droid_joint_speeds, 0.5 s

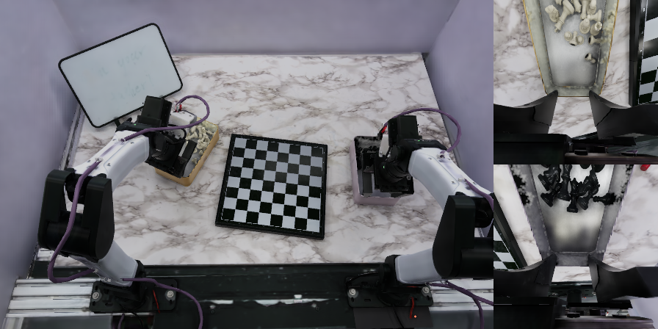R joints -3 81 47 -42 0 0, 243 -316 47, 24 -2 -97, -5 -100 1, 70. L joints -12 92 58 -33 5 15, 320 234 60, 36 -16 -92, -45 -90 -1, 69. Camera -169 45 953, 48 -1 -88, -2 -100 1

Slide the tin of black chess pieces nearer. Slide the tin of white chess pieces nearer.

[0.00, -0.01, 0.00, -0.01, 0.01, 0.00, 0.20, -0.03, -0.15, -0.13, -0.09, -0.04, -0.08, 0.20]
